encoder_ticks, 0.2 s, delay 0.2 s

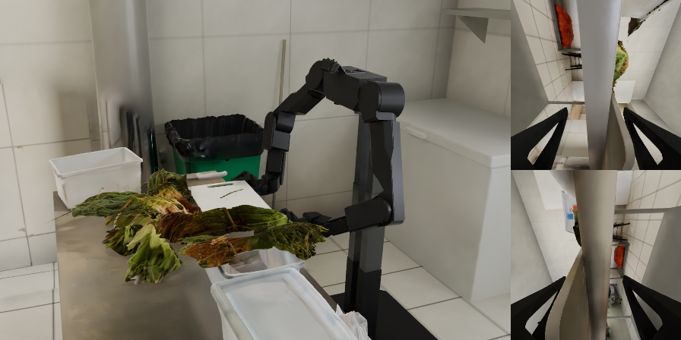R joints -20 46 93 -70 -131 61 -54, 360 -305 -16, 100 2 0, 0 1 -100, 85. L joints 6 -23 -67 77 109 -31 58, 352 101 -22, 100 0 -2, 2 1 100, 84. Camera 987 1685 833, -32 -88 -34, -94 34 0
1820,2570,3103,1250,562,2745,1429,85,2119,1784,1285,2925,3285,1699,2712,84

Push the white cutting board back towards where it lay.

1831,2556,3028,1275,518,2702,1510,85,2152,1797,1304,2892,3307,1704,2672,85
